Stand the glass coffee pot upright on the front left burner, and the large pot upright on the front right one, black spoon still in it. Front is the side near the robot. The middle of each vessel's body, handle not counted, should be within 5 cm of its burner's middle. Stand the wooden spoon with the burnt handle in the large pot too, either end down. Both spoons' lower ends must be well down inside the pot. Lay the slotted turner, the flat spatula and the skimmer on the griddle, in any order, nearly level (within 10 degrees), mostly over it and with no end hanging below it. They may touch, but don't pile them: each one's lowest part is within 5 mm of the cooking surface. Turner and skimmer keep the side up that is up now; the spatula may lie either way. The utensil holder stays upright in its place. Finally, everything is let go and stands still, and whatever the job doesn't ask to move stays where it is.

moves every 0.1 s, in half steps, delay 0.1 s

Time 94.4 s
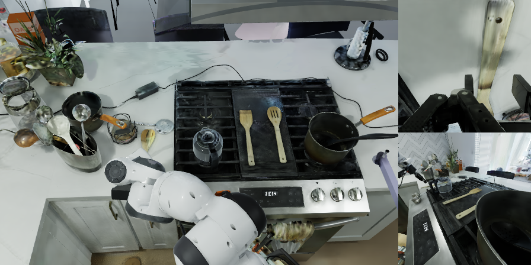C554 R444787416503586550400501505041e514673313

R491544501
R491534504
R490530507
R490528507
R490528507
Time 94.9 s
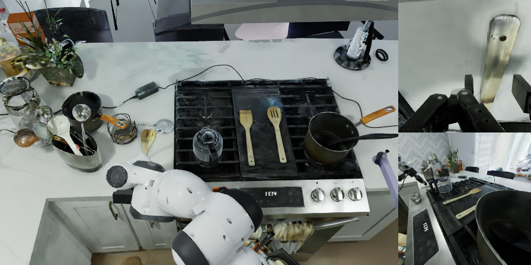C554 R444792415503586550400501505041e513673315

R490530507
R490528507
R490522507
R491516508
R491510508
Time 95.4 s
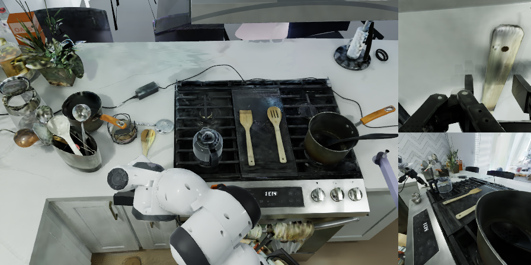C554 R444795415503586550400501505041e512674317

R491508508
R491508508
R491508508
R491508508
R491506508
R493502507
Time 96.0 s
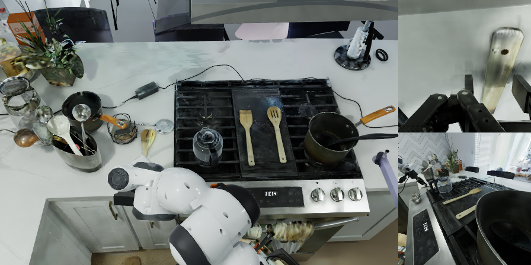C554 R444796415503587550400500505041e512674318

R494500506
hold
hold
hold
hold
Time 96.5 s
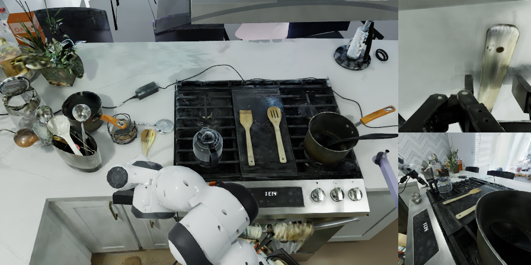C554 R443797416503587550400500505041e511674320

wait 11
R503500498500500500460
R503500498500500500460
R503500498500500500461
R503500498500500500471
R503500498500500500477
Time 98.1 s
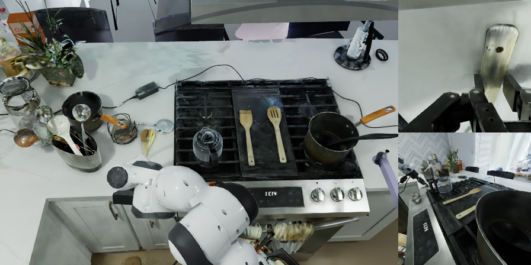C554 R443797416503587550400500505023e511674320

R503500498500500500477
R503500498500500500477
hold
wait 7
R503464501
R506430501
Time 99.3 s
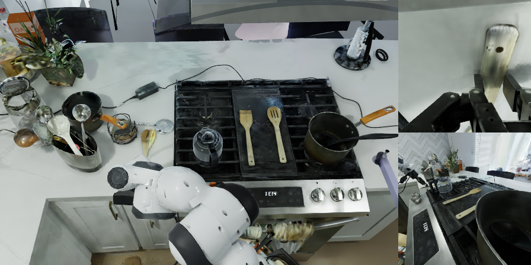C554 R443796416503587550400500505023e512674318

R512394500
R518370498
R526362492
R528362489
R541370485
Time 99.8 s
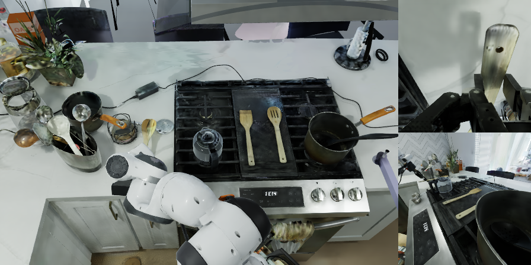C554 R446778417502586551400498507023e517672308

R551378486
R568392484493502497490
R580404483492506498490
R586428482490508499490
R585448480488508500490
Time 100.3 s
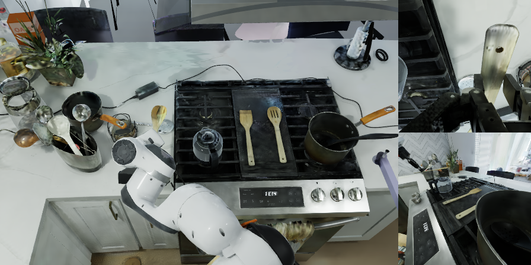C554 R458756417505586551401500511023e527673293

R574466478488506500490
R574480478488506500490
R578488477488506503490
R575492479489506502490
R581494481489506502490
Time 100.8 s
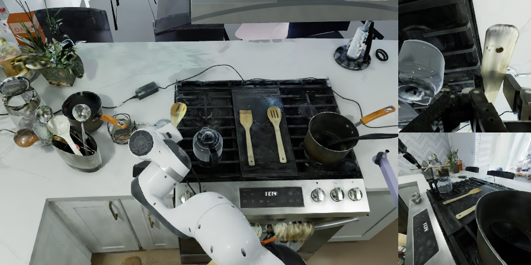C554 R474750415509587548402500519023e533675285

R585494480489506502490
R579494482489504502490
R582492482489504502490
R583492481489506502490
R576494481491504504490
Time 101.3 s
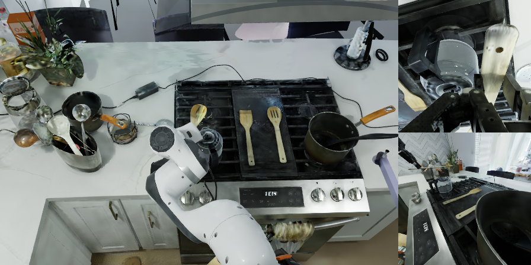C554 R491748414513588545403501526023e537677278

R579494482491504504490
R582494482491506504490
R577494483491504504490
R581492485491504504490
R584492486489504502490
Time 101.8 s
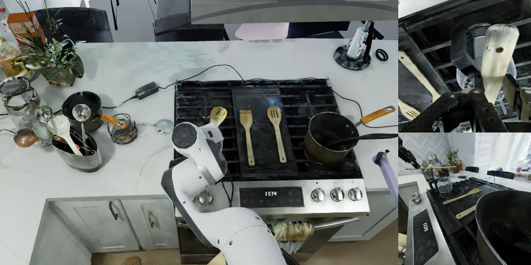C554 R507747412515589542405501532023e540680273

R578492487489504502490
R581492488491504501490
R585492487491506501490
R579492489491504501490
R584490490493504500490
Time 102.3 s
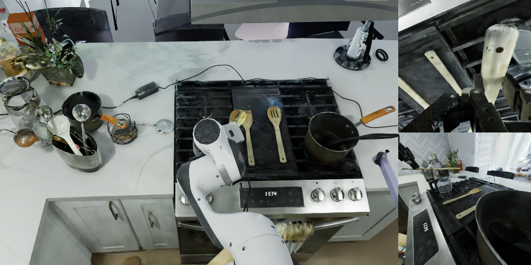C554 R523746410516591538408500539023e540682269

R588490492493506500490
R584488493493504500490
R588488492491506501490
R591486493491506501490
R586484496492504498490
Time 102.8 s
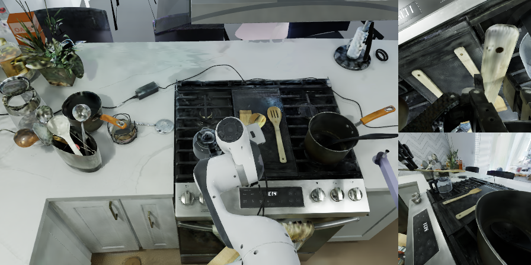C554 R539745408518592535411500545023e540683266

R589482497492504498490
R592482497490506499490
R585482499490506499490
R591482500490506499490
R595484502490506499490
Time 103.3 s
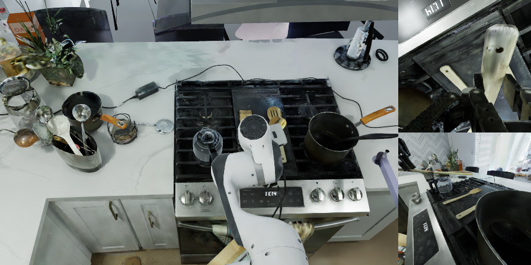C554 R555743406520593532414501551023e540684265

R591486505490504499490
R594486505490506499490
R597486506489506498490
R591486505489506498490
R596488509487506499490
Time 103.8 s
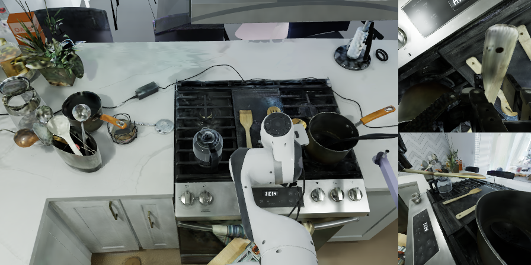C554 R571742405521593529417501556023e539683266

R600488511487506499490
R594488512488504500490
R598488522486504500490
R598488529482506502490
R583490532482504502490
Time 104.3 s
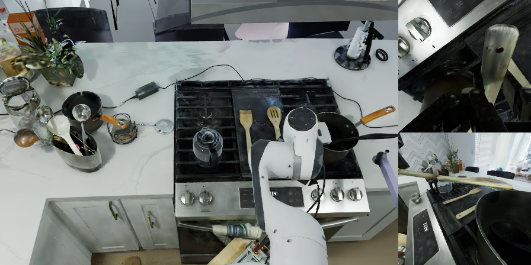C554 R587741404522594525421502561023e539680272

R570492545471500510490
R558494555460496519490
R555496574450492526490
R560496592447492525490
R557500599453492519490
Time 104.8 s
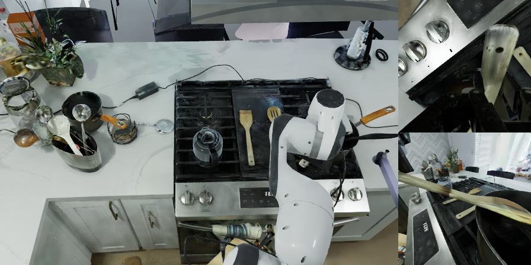C554 R599741407512599509422504562023e540675292

R553502599461492509490
R544508593469490504490
R538512583475490502490
R528506561482492502490
R527506552485492503490
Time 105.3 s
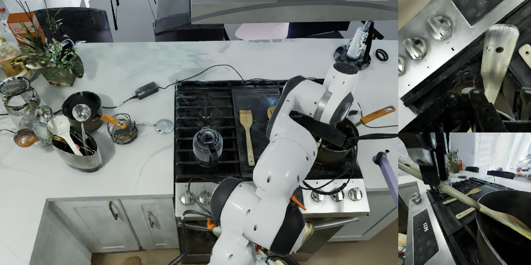C554 R607745418503599490420509560023e535676327

R521504546489492505490
R517504544492492505490
R511502538493492504490
R507504536492492503490
R502504537492494503490
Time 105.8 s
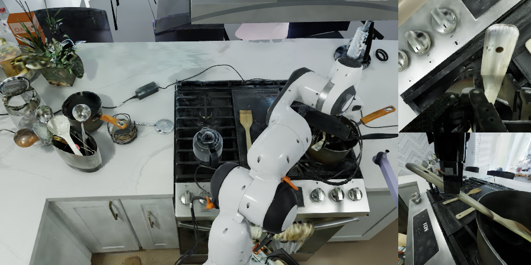C554 R612748422502599485420511559023e535681340

R501506538493494504490
R501508538493492504490
R502510537493492504490
R500510536495492503490
R496506534496492505490
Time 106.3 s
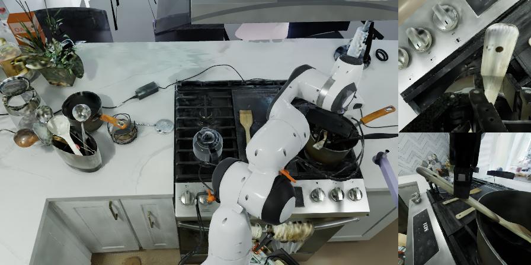C554 R614749424501598482420512558023e535684346

R491502530498492504490
R489498527498492504490
R488498525498494504490
R488496525498494504490
R488498525499494503490
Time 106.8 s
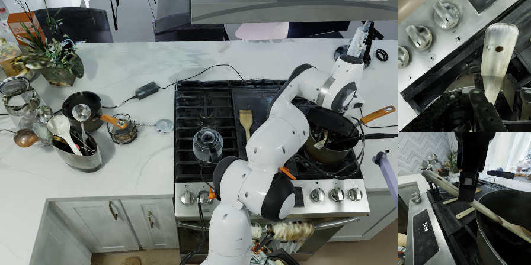C554 R614750425501598481419512558023e536686348

R491498523499494503490
R495498518
R499496510
R502496503
R503496501
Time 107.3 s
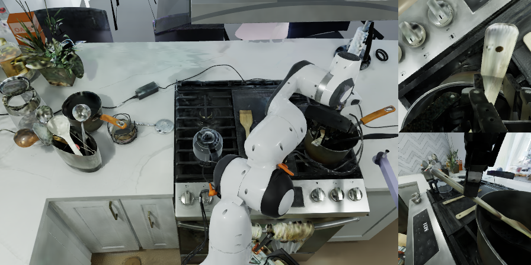C554 R613750428500598480418511556023e536688351

hold
hold
hold
R496500498
R496500498
R496500498
R496500498
R496500498
R496500498
R496500498
R496500498
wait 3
R496500498500500500519
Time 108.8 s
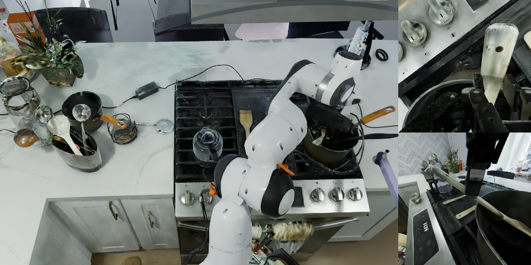C554 R614750429500598480418511556023e537688351

R496502498500500500519
R499502498500500500519
R499502498499500498511
hold
hold
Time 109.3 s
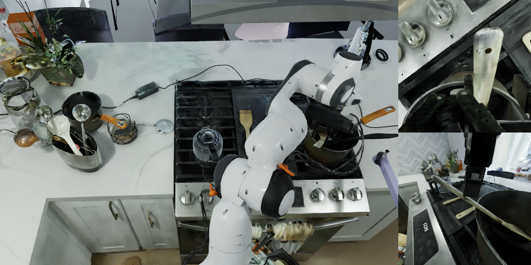C554 R613750428499598480417510556042e537687351

hold
R504500499
R507498500
R507498500
R506500501
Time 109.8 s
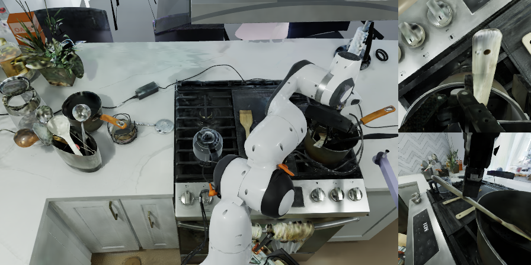C554 R613750428499598480417511555042e536687351

R504500502
R504500502
R502500503
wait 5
R492468510
R483438518
R459424529501492502500
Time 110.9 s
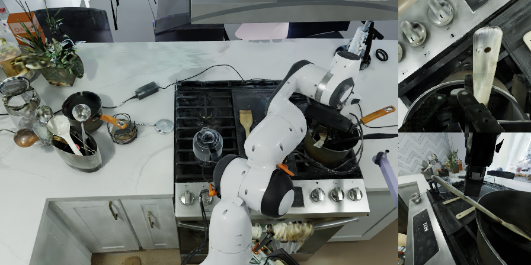C554 R613749429500598480418511556042e536687351

R438426536502486503500
R435446533501484504500
R424472530502478506500
R417490526500474507500
R421500518500474507500
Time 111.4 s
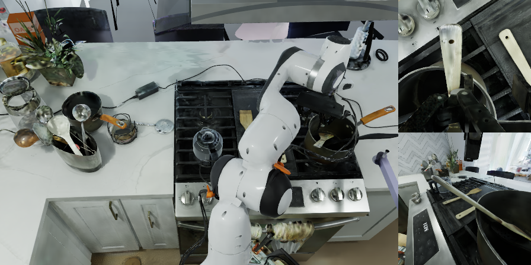C554 R603739436502599484414510549042e534687350

R416508514501470509500
R413514514504466509500
R424516512504468509500
R421516514505468508500
R417518516505466508500
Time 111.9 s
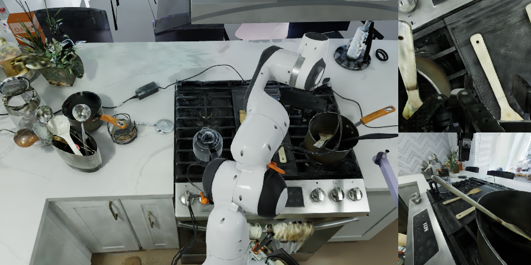C554 R588740441502599485407507536042e530684347

R423516514504468507500
R419518515504466507500
R417518516505466508500
R425516513505468508500
R423516514505468508500
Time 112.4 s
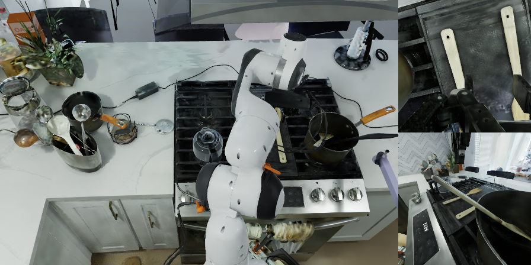C554 R572743446502599488402504520042e527682344

R420516517504466507500
R428514514504468507500
R424516516504466507500
R423516517504466507500
R431516514504468507500
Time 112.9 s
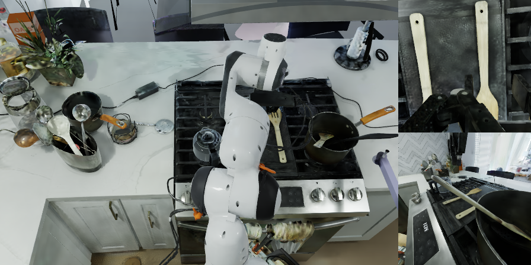C554 R557745451500600491400501503042e524681342

R426516518504468507500
R422516520504466507500
R428514518504468507500
R424516519505468508500
R421518521505468508500
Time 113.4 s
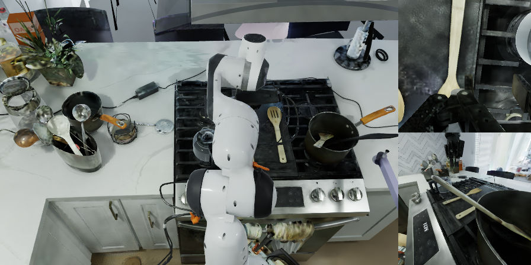C554 R542748455500600493401499485042e521681342

R428516521505470508500
R423518522504468509495
R418518525505468511495
R425518525505470511500
R423522529504470509500
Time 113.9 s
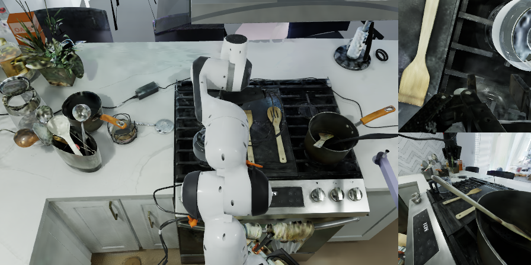C554 R528750459499600496405498469036e518681342

R420524531504468509500
R427524531504470509500
R423524536504468509500
R420522538504468509500
R427520538503470508500
